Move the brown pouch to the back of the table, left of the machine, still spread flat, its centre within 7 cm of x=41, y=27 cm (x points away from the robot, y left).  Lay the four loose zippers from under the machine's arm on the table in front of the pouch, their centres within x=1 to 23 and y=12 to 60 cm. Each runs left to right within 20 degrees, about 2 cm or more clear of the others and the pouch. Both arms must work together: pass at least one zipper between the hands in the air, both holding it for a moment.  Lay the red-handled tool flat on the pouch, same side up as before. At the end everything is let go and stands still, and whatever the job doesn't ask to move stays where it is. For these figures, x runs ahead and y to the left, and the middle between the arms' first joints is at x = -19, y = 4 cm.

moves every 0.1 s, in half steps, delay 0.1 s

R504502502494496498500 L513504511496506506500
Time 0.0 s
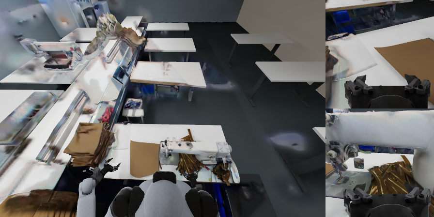C550 R550794331487532594599498514090e571735178 L392789341535556575590502456090e396741200

R508506507488494497500 L526508524493514512500
R517502515480490495500 L549510543489526519492
R521504517474486492500e574512533 L563516554484530525492
R524498524473482490500e589520548 L574514565484536527488
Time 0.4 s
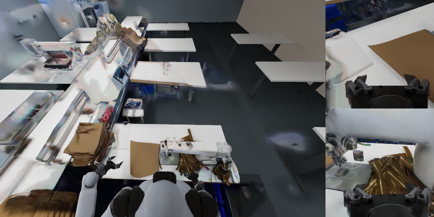C550 R552798332483545587598499520090e578737181 L398792346537566566584507446086e386737209

R524502524467480490500 L578518565482540529492
R525498522467484488489 L576518567482540531489e393410665
R521494517467486486489 L574520567482538531493e407378690
R512494507465490486475e706410656 L572524563480538533489
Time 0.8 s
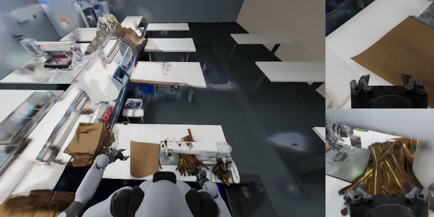C550 R557801335477568569595500531084e598739196 L413795360537581546563514424072e366721240

R506494498463492484480e715348703 L566526563480538533492
R500504474455494481472e668334720 L558526562480540535489
R501504462451496479482e614350718 L556532564477540539493e614328752
R498502446451498479483e570356707 L566530566480540537489
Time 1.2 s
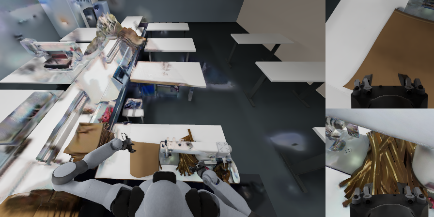C550 R558801333482585549594501534053e629719228 L427799373528593524537513408060e367682288

R500502438453498479491e533342703 L570526567482538533492
R498502434459498481495e502350675 L566522568484536529490
R504500440467500484500 L564520568484534527493
R499502454475500490500 L546516555489524521493e627498587
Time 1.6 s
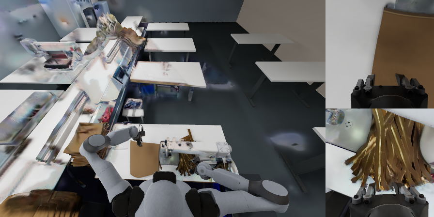C550 R557802321493598519595500533041e636691264 L441804385509599505507504400048e394670323

R498502470482500493500e473436572 L535510544493518516500e598502557
R501502486492500495500e481458543 L509506523495508510500
R504500496 L501504510
hold
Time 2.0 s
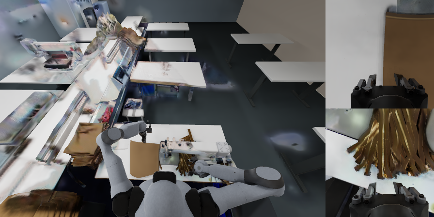C550 R557802315497600509595500533041e632680277 L447805392500600499496499400043e412670335

hold
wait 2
R493510516502500496500
R488520531503498492500
R485532543503496486500 L500520500500504500500
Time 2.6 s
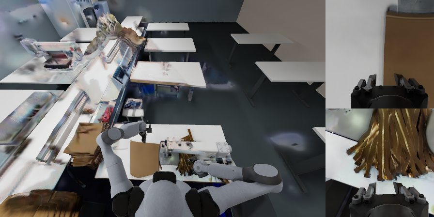C550 R556803317499600510595498533041e629678283 L447806392500600499497499400042e412671335

R482538553505496484500e427490633 L500538498500510500500
R486542535503496490500 L498548498500510500500
R493542518 L498548500
R498532506 L498534500
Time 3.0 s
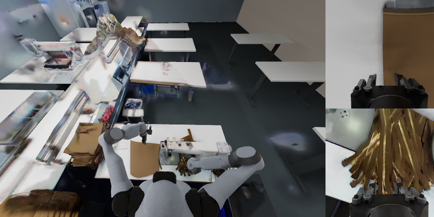C550 R553811325506599512593490535041e618677304 L447813392500600499492499400042e413674337

R500522504 L500520500
R500510502500500500460 L502508504502502500460
R500504502500500500460 L502504504502502500460
R500502502500500500473 L500502506502502500470
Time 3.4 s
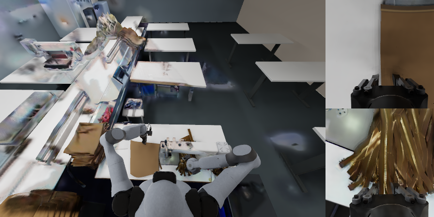C550 R553814325507599512593490535027e617679308 L447816392500600499491499400021e413677338

R500502502500500500474 L500504496498500500488
R500502500500500500474 L500500500500500500492
R500502500500500500474 L500500500500500500492
L500500500500500500492
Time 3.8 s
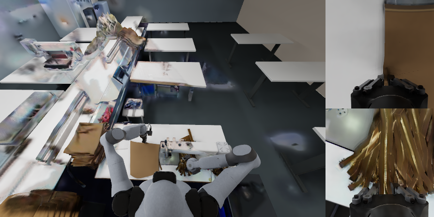C550 R553815325506599512593490535027e617679307 L447817392500600499491499400009e414677338

hold
R506486498 L501490520
R510470495 L501478538
R525470486500494500490 L503476572510500501492
R538480478500488502490 L504482594516500499492
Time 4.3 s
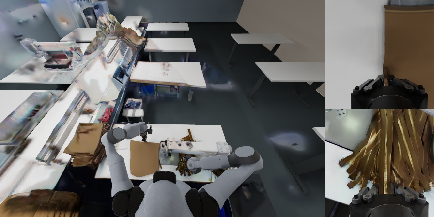C550 R555811325507599512593490536027e620678301 L447814397500600500491500400009e416678339

R561488464498480506490 L505492603520500499492
R579492453496472506490 L503496608524500500492
R586494448495474508490e543488330 L505498609524500498492
R581494451495474510490e491418395 L503498608522500497492
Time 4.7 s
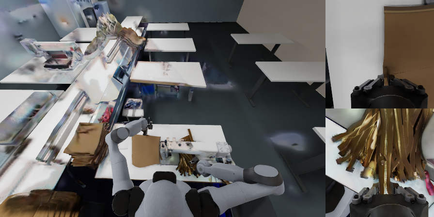C550 R568809318501599511585493552027e631677277 L448813417500599514490514401009e420682341

R579492455496470506490e460382461 L503498608522500499492
R575494461496472502490e446384502 L503496608524498500492e517552513
R534496476496474500490 L503498606522498499492e519560513
R497496488496472500490 L503502602520498497492
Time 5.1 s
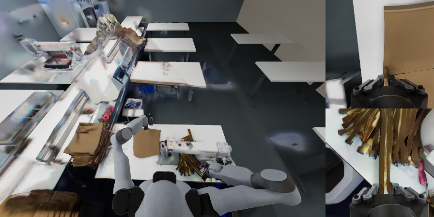C550 R580808310494599508572498569027e625660269 L448813439501596530490529405009e425691344

R450496505498468502490e480488559 L504506584514500499492
R421496517500466500490e478498583 L500508564506498498492
R395496519500460502490 L498504536502498500532
R384494520500458502490 L495496518502498500532
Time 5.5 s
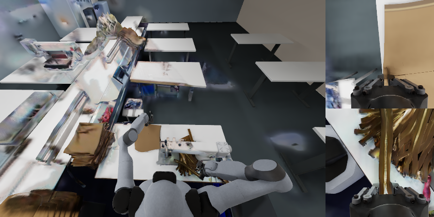C550 R570807311493600505554499584027e620657281 L449815453502593536490536407012e432702347

R382494522500460502490e438502624 L498496506502500500525
R380496520500460502490e409488634 L502500500500500500507
R381500518500464500490 L502480500
R377502518500472502490 L502460504
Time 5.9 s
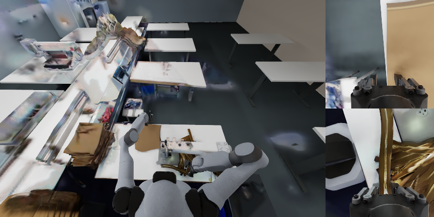C550 R547806316492600503529499596027e608659305 L448814455501593537490537407039e432703347

R375504516500478502490e381504602 L500454494e470464494
R375504516502484500490e364496591 L499460480498498498500e458458491
R375504516502484500490 L512476441492500493500
R373506514500486502490 L516482413490500495500
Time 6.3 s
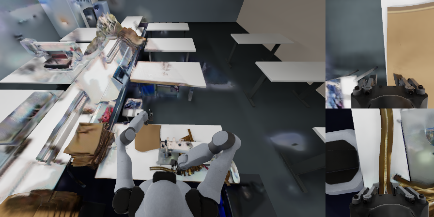C550 R522807318492600502515500599027e585660324 L448807451501594535491535407039e427696345

R391512515502490502490e397520545 L514486387486500495500
R409518514502492502490e411522536 L518488373484502493500
R439532508 L517486367484502493500
R460540505 L517486367484500493500
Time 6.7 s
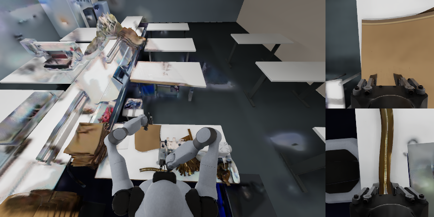C550 R502811320491600501508499600027e566665334 L451804428505596526493526404039e414684340

R480532501 L519486369484500493500
R488520501 L515486369484500495500
R496510502500498500514e506520506 L515486369484500495500
R500504502500498498512e512516505 L515486369484500493500
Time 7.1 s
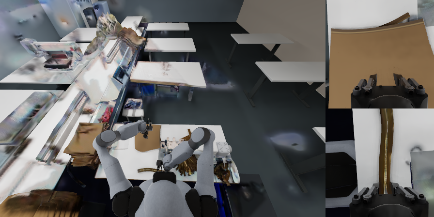C550 R497816321491600501507500600027e561670337 L453802402508599515495515401039e402676332

R504478500500502500510 L515486369484500493500
R510456499 L515486369484500495500
R522454497500510500500 L521486371486500493500
R526464496502518500500 L527488371491500491500e467474458
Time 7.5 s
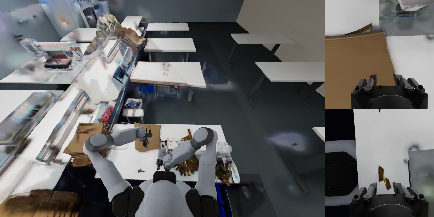C550 R499812321491600501510500600037e565669336 L456799375512599504497504400039e393671323

R538476495502530502500 L535492372493500487500e469478458
R547482491502542504500e548478475 L539494372495500488500
R559484490500550502500e554480474 L542496375497496486505
R563484488500552500500 L551496373499498482505
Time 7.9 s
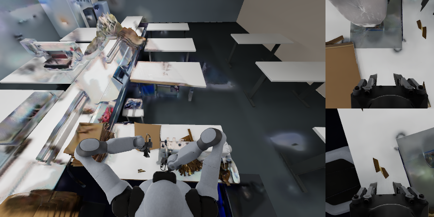C550 R506807321490599505535499594037e575664331 L463798350521598500499500400040e386669315

R561486490502552500500 L552496379499498482505e480496473
R557486488500552502500 L550498381497498484500e493488484
R548490495500552502500 L530498410499500492500
R540496503502554500500 L525498431499500492500
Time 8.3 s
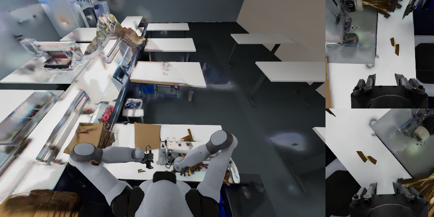C550 R518804320491599509569499573037e586663326 L473798327532595500501500400045e381670310

R528500508502554498500 L512498465e514478505
R521504509500552498500 L505500484e529460512
R513506515502552498500e534550504 L496500504
R513506519502554498500e542564505 L496500504
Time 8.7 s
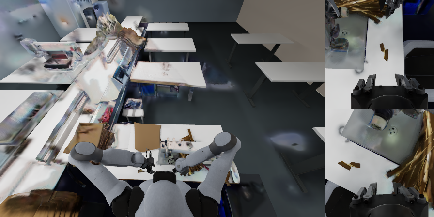C550 R524805323498599513592497540037e592667324 L476798321535594500501499400045e383667310

R509506515500554500500 Le525468510
R511506521502552498500 Le533462512
R511506521502552498500e534568500 L496500504
R513506519502552498500e553598491
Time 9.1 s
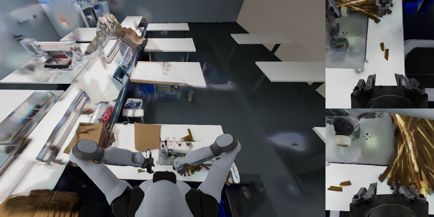C550 R528806328505599515600495500037e597677325 L475798321534594500501500400045e386663312

R509508515502552500500 Le527472510
R507508516502550500500 Le533468512
R507506513500538500500e525568490 L496502502
R503504508500528502500e521556487
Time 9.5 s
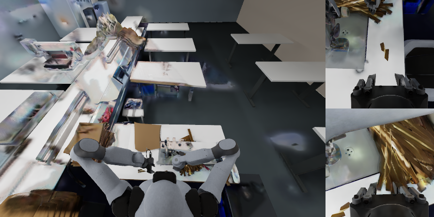C550 R531807331512598513593494465037e604693324 L476797321534594500501500400045e389660312

R500500504500514502500
Le518484505
Le516486505
hold
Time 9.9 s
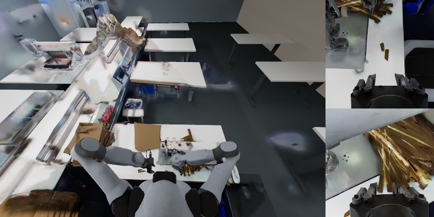C550 R531808332512599512590495457037e607699323 L476798321535594500501500400045e390659313

hold
hold
hold
hold
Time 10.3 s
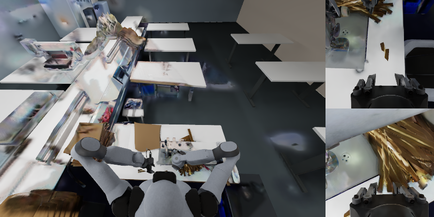C550 R531808332512599512590494456037e607699323 L476798321534594500501500400045e391658313

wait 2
R507514509500504500500
R513526519500508500500
R515536517500506498500e513548489
R509540509e511554489
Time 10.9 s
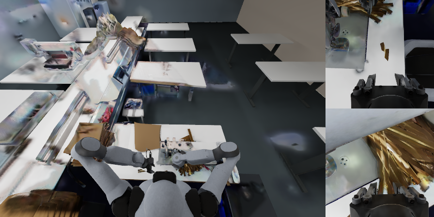C550 R533811335512598512589494454037e607701322 L476798321534594500501500400045e391658313

R500532498
R500520502
R500510502502500500463
R500506498500500500463
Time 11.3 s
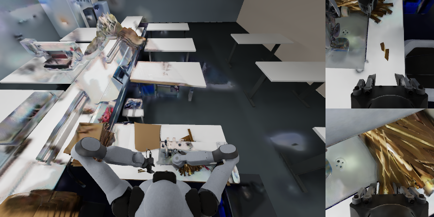C550 R534816335513598512588494453031e608708321 L476798321534594500501500400045e391658313

R498504498500500500476
R500502498500500500476e502510496
R500502498500500500476e504510496
hold
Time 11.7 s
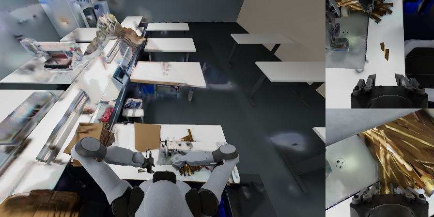C550 R534816335513598512588494453025e609709321 L476798321534594500501500400045e391658313

hold
hold
R506486494
R511472491
R519470491500492502490
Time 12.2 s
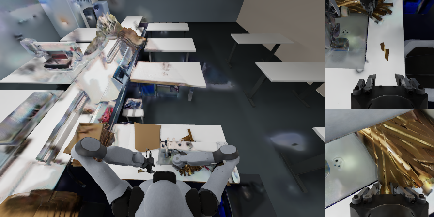C550 R535815334513598512588494453025e610708320 L476798321534594500501500400045e391658313

R525478490500482502490
R542486479498472500490 Le514486503
R550492471498462502490 Le516486503
R556494468498460502490
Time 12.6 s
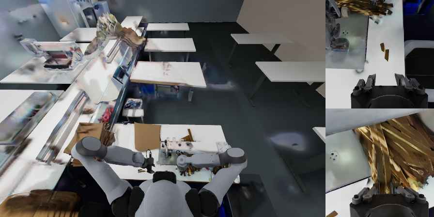C550 R541812330510599512595494469025e618704311 L476798321535594500501500400045e392657314

R557494464498460502490
R556494466498458502490
R559494464496458502490
R558494466496460502490
